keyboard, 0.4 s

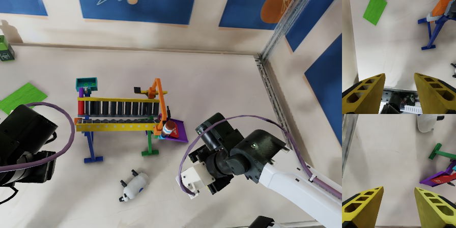R 158 598 199, -17 97 15, -55 -22 81, 60. L -259 528 180, -20 91 36, 98 20 3, 54. Camera 699, 10 84 54, 99 -12 0

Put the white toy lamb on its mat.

R> d23 r1 w26 k2 e10 j2 x1 L> d44 f15 s13 k3 e7 j3
